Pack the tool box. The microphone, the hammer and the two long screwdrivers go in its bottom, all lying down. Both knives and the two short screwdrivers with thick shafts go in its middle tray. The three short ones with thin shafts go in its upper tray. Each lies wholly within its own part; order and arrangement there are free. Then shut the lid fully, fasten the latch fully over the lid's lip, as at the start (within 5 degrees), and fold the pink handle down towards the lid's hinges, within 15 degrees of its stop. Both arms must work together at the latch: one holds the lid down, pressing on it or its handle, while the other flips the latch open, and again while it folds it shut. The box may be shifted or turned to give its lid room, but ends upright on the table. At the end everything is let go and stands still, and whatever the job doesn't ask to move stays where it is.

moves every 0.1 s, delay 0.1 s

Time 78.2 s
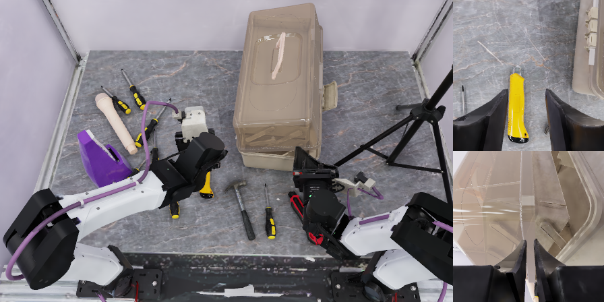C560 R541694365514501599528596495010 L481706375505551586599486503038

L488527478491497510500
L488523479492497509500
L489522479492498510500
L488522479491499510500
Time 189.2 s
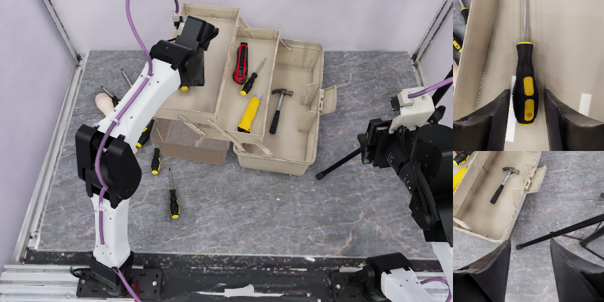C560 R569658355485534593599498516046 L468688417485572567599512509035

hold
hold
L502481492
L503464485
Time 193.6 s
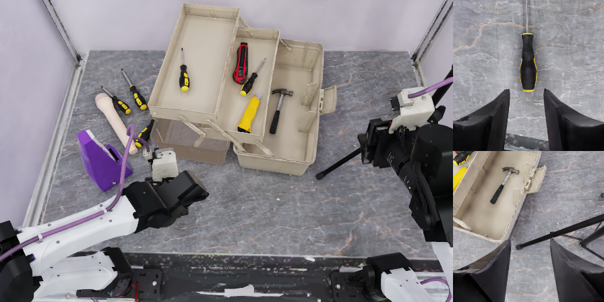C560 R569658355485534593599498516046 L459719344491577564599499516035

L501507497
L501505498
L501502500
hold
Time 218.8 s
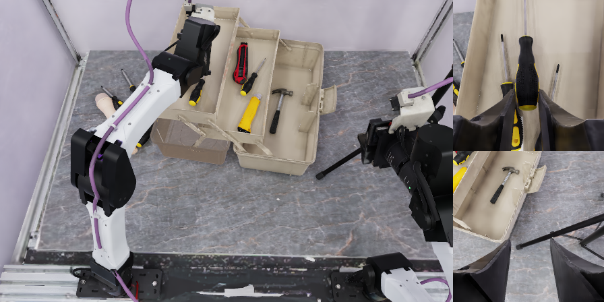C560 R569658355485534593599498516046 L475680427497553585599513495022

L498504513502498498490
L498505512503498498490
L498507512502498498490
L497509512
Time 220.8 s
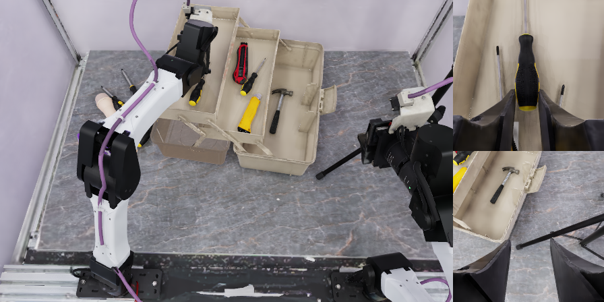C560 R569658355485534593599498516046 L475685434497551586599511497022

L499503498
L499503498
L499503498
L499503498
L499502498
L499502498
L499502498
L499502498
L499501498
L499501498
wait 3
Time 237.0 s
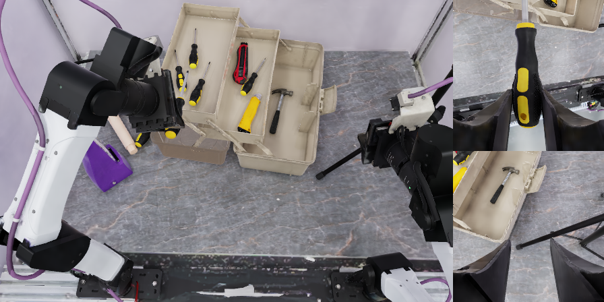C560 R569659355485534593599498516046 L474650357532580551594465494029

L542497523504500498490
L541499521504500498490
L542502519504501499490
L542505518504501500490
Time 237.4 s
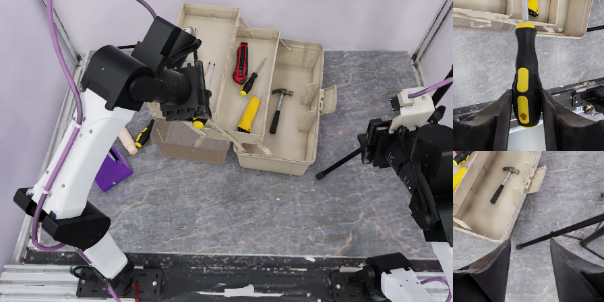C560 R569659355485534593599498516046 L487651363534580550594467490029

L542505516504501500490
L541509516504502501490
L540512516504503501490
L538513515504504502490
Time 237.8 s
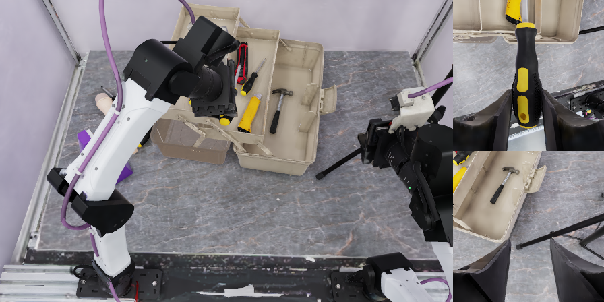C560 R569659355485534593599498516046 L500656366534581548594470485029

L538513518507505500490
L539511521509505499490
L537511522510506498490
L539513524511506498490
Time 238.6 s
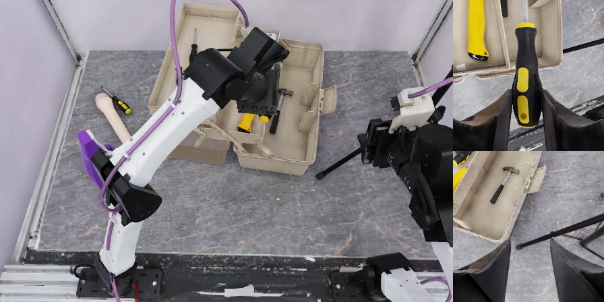C560 R569659355485534593599498516046 L522667376539577551592472472029

L542520523512502496490
L540524521511501497490
L537526519511500498490
L534525517510499499490
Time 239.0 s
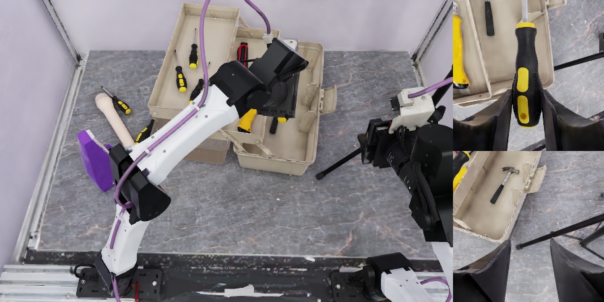C560 R569659355485534593599498516046 L533675381542572555590472468029

L526518513509499499490
L519516512508499501490
L513515510507498502490
L510515509506498503490
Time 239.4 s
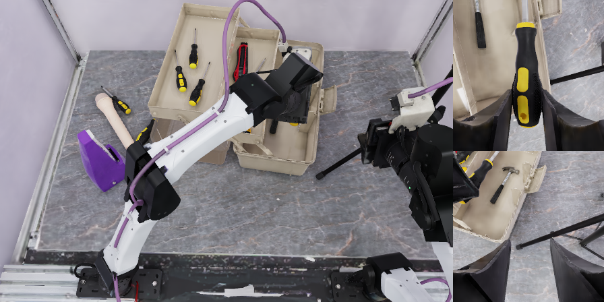C560 R569659355485534593599498516046 L540682384541569559591475466029

L508517506505498503490
L507515504504498503490
L506512503504498502490
L506510503504498502490
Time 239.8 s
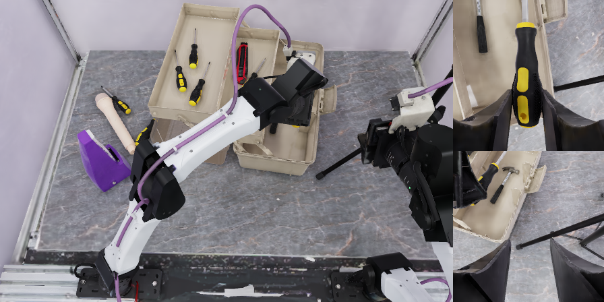C560 R569659355485534593599498516046 L542687386539569561592479466029

L506510503504498502490
L505511503504499502490
L505510503503499502490
L504507502503499502490
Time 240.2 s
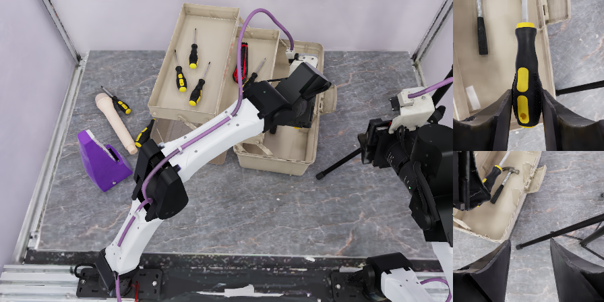C560 R569659355485534593599498516046 L543689386537569562592481467029

L503505501503499501490
L503501501503499500490
L503497500503499500490
L503497500503499500490
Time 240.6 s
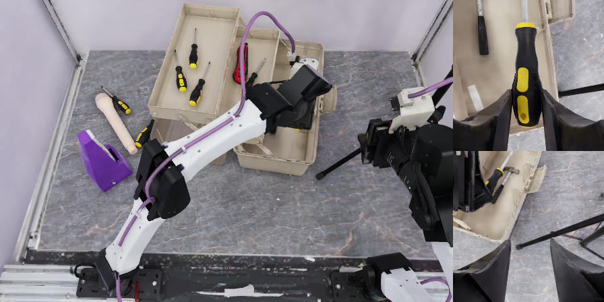C560 R569659355485534593599498516046 L543692387536570562593482467029

L503497500503499500490
L503498499
L502498500
hold
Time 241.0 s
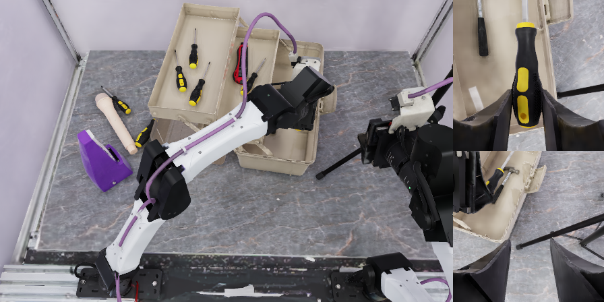C560 R569659355485534593599498516046 L544691386535569563593483467029

hold
L498501500
L498501500
hold
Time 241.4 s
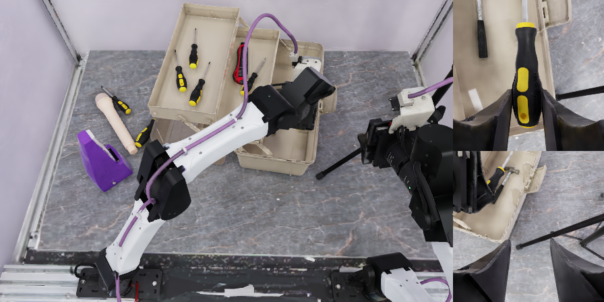C560 R569659355485534593599498516046 L544691387535568564593483467029

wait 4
L495514501500499506490
L491528503500497512490
L489535504500497515490
L485546506499496519490
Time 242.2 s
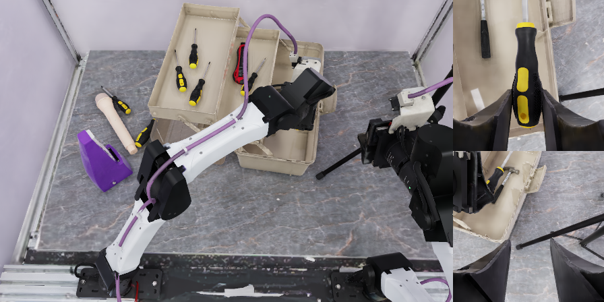C560 R569659355485534593599498516046 L543693388532568566594486468029

L482552505498496521490
L484547507499497517490
L489540509500498512490
L493536511500499507490
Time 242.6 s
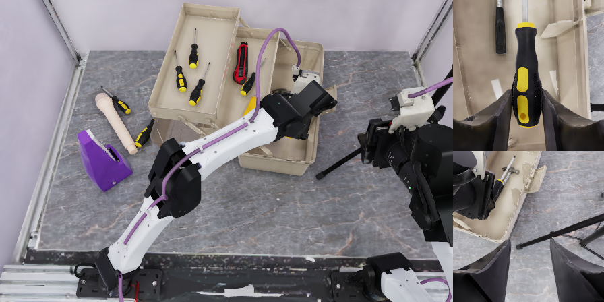C560 R569659355485534593599498516046 L539707390519573565596501471029

L498536514501499504490
L501539514501500503490
L500541516
L498531515
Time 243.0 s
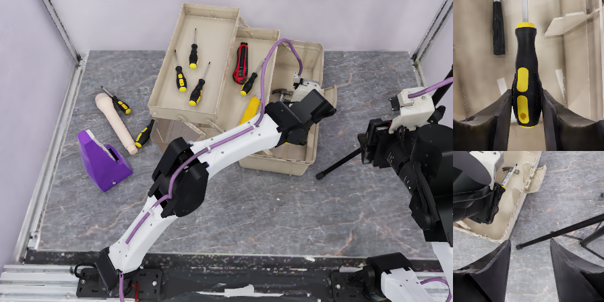C560 R569659355485534593599498516046 L539716391517574565595504470029

L498528516
L499524515
L499525513
L498523510
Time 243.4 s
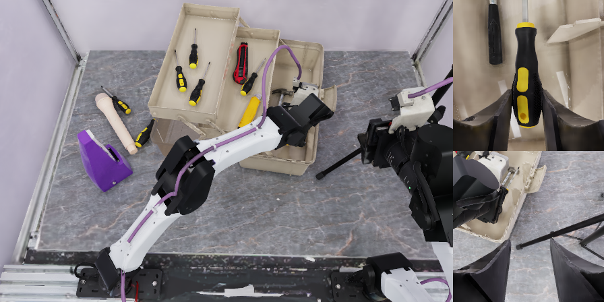C560 R569659355485534593599498516046 L540722394517573566596504471029

L496523508
L496520508
L496519508
L496520508
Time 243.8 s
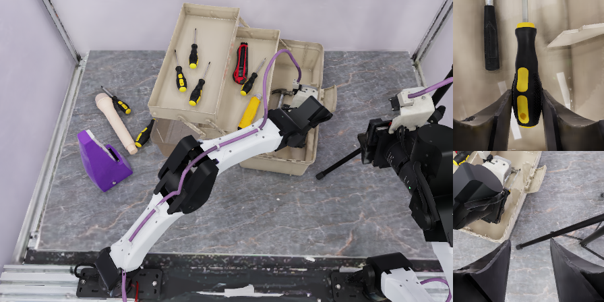C560 R569659355485534593599498516046 L540725396517573567596504471029

L496522507
L496522506
L496521506
L496518505
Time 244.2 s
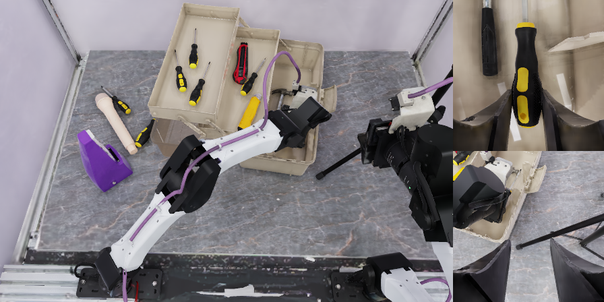C560 R569659355485534593599498516046 L540728397517572567596504471029

L495515504
L495512504
L496511503
L495511503
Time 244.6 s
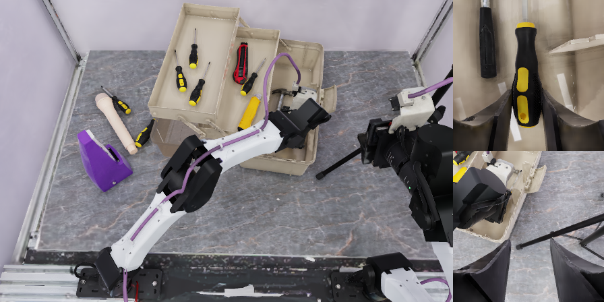C560 R569659355485534593599498516046 L540729397517572567596505471029

L495511503
L496510502
L497508501
L499504499
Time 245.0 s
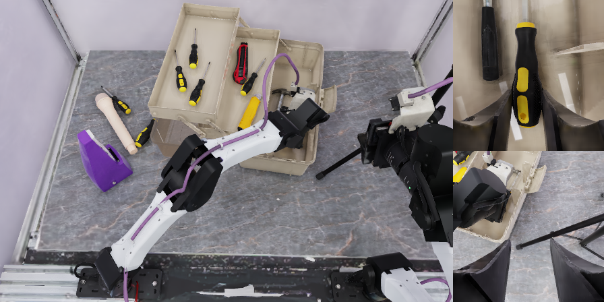C560 R569659355485534593599498516046 L539731398515573566596506472029

hold
L501498498
L501498499
L501498499
L501498499
L501497499
L501498499
L501498499
L501498499
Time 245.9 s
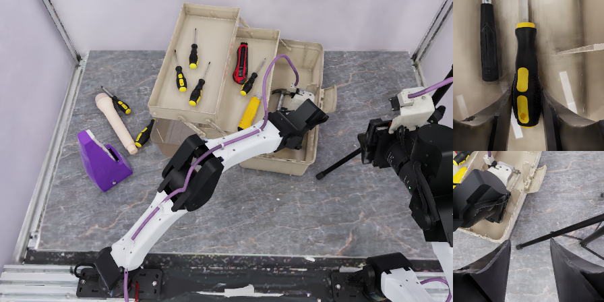C560 R569659355485534593599498516046 L539733398515574566596506471029

L501498499
L501498499500500500514
L500498499500500500511
L500498500500500500511
L500498500
L500498500
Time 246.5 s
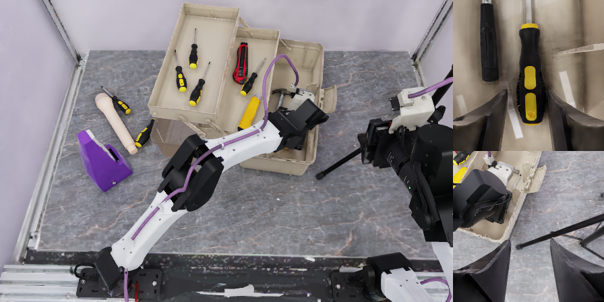C560 R569659355485534593599498516046 L539733398515574566596506471040

L500498500
L499480493
L497462486
L496445480
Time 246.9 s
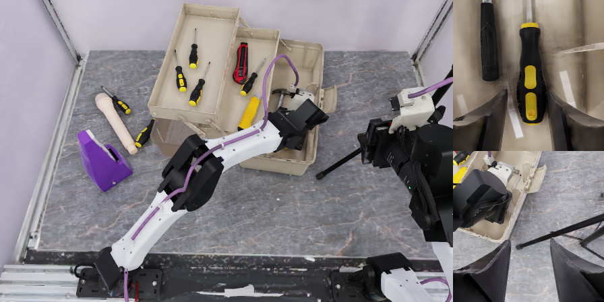C560 R569659355485534593599498516046 L538733398514574565596507471040

L496427478
L499416480504499496500
L500414483506498495500
L501417496511497494500
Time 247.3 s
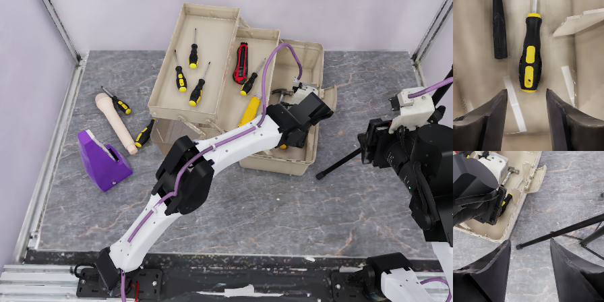C560 R569659355485534593599498516046 L538718392516575565595507469040

L501422508515497494500
L500425519518496493500
L498423525521496493500
L491420529522495493500
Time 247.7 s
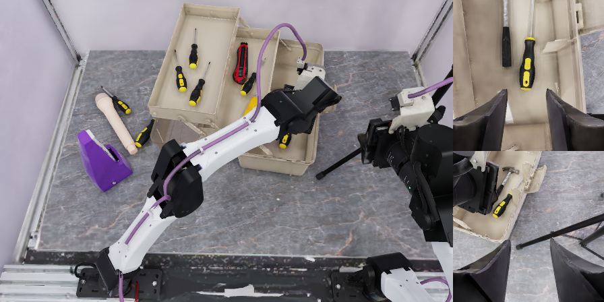C560 R569659355485534593599498516046 L540699394519566573596504471040

L485416533523494492500
L487430525519494493500
L477430530518492492500
L468432535517491493500
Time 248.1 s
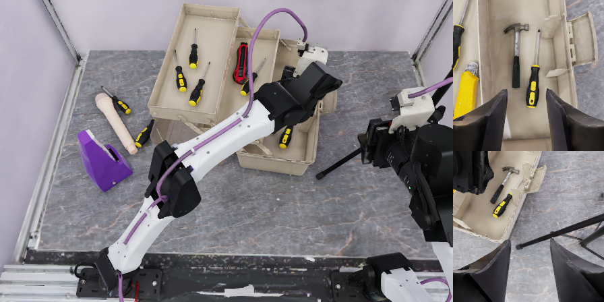C560 R569659355485534593599498516046 L540683400520554582596504473040

L462437537516490494500
L457439537515489494500
L459443532514490494500
L460448527512491494500
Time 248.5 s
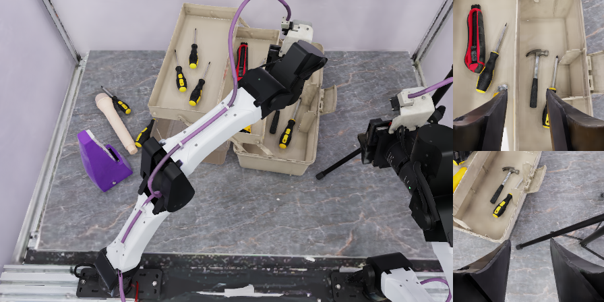C560 R569659355485534593599498516046 L530673411514545588598504482040

L459452525510492494500
L459457524509492495500
L455462523507492496500
L454465522506492496500
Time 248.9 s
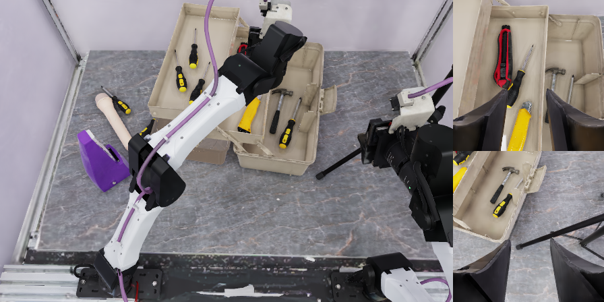C560 R569659355485534593599498516046 L519665419509540591599503489040

L456467519506492496500
L455468516505493496500
L454469513504493496500
L454473511503494496500
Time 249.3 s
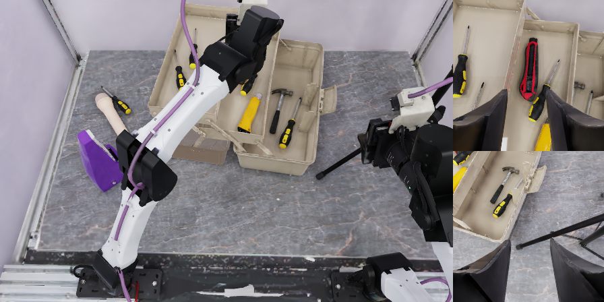C560 R569659355485534593599498516046 L506661426501538592600502498040

L452478508501494496500
L451484506499494497500
L453488503497494497500
L453491500496494496500
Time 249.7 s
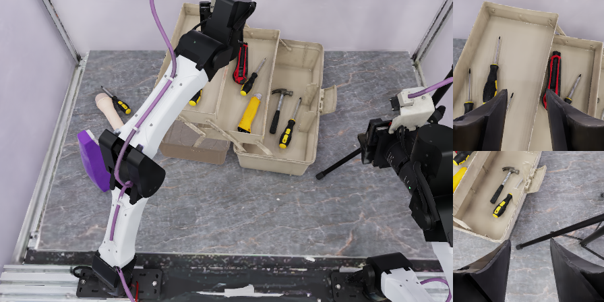C560 R569659355485534593599498516046 L491655430495537593600500506040

L453493496495494495500
L455491493495493494500
L453490489495492492500
L454491486495491491500
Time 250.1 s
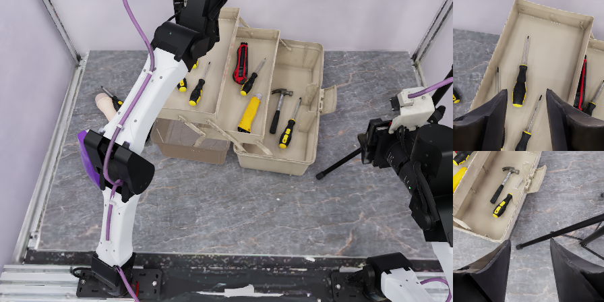C560 R569659355485534593599498516046 L477655432488542590599499513040

L456492485495491491500
L455495483496489491500
L454499483496488491500
L456503484496488491500
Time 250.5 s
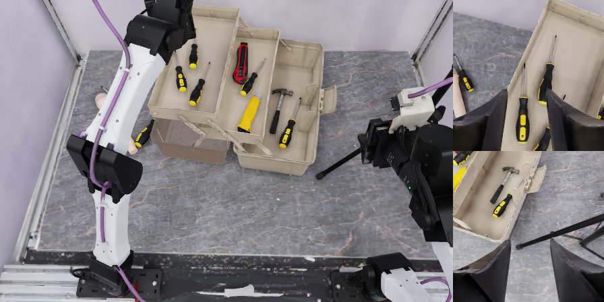C560 R569659355485534593599498516046 L463654429482547586597494523040

L455506488497487492500
L455510492498486493500
L457513494499486494500
L459516497500486495500
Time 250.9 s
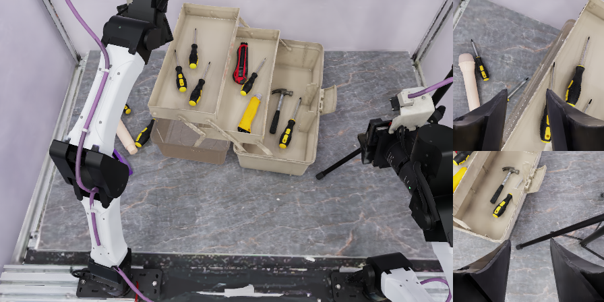C560 R569659355485534593599498516046 L448657426474552581593491536040

L459516501502486496500
L461513504504487497500
L461514506505487498500
L461515507505487499500
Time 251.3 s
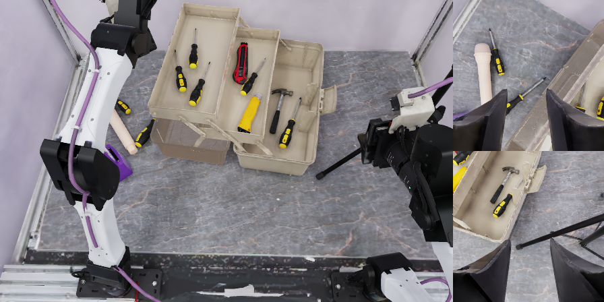C560 R569659355485534593599498516046 L436666425465557575588492547040

L463516507506487499500
L464518508505488500500
L465521508505488500500
L467520508505489500500
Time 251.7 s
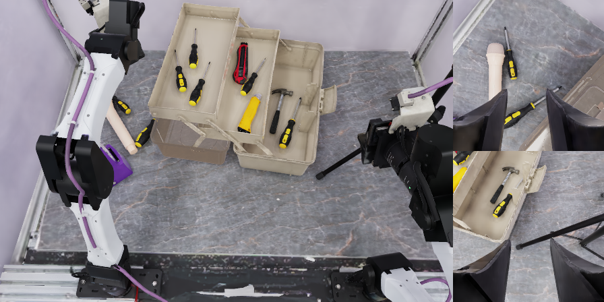C560 R569659355485534593599498516046 L426675426458558570583494555040

L470525508505490500500
L473530509504490500500
L475533509503491500500
L479536511502492500500
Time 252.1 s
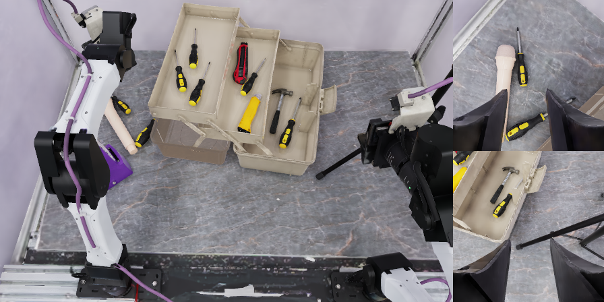C560 R569659355485534593599498516046 L418684427453559566579495561040

L481543512501493500500
L483549512499493500500
L487555511498494499500
L489554510498495499500
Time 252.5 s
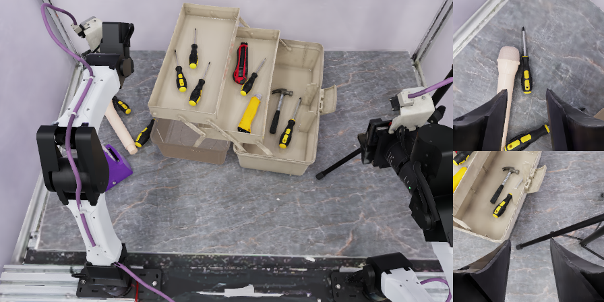C560 R569659355485534593599498516046 L414695429451559564577495564040

L491550509498495499500
L492537508499496499500
L494533507500497499500
L495530505500497499500
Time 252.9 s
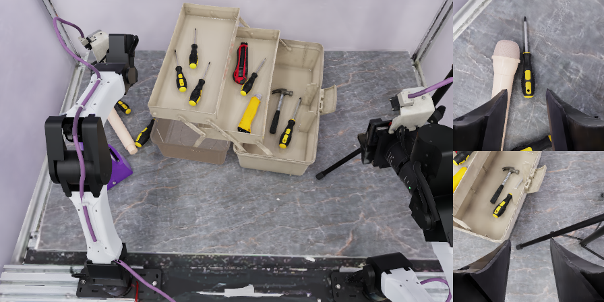C560 R569659355485534593599498516046 L413707430450562561576497565040

L495530504500497499500
L495530504499497499500
L496529503498497499500
L496526502499497498500
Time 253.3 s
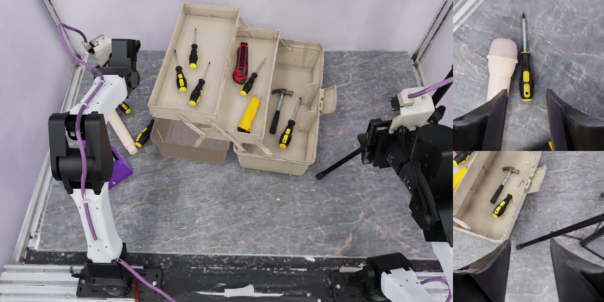C560 R569659355485534593599498516046 L413712431450562560576498565040

L496524501499497498500
L496523501499497498500
L496524501499498498500
L496524501498498499500
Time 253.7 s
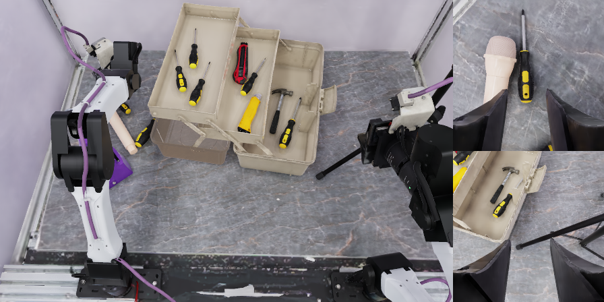C560 R569659355485534593599498516046 L413715432450563560575498566040

L496522500
L496518500
L496515500
L496514500
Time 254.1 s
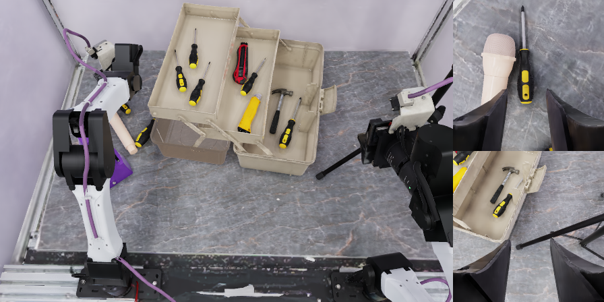C560 R569659355485534593599498516046 L413717432450563559575498566040

L496514500
L497513500
L497510499
L499505499
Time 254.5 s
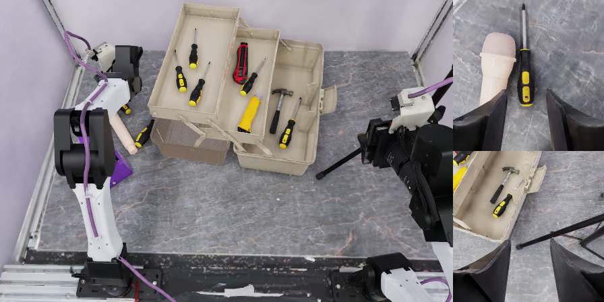C560 R569659355485534593599498516046 L412720432450564558575499566040

hold
L500498501
L500498500
hold
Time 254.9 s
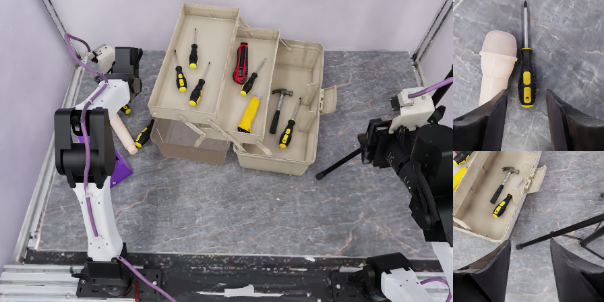C560 R569659355485534593599498516046 L412721432449564558574498567040

hold
hold
L500498500
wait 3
L499509501501502500500
L499518503501505500500
L499518503501505500500
L499518505501505500500
L500516507501504500500
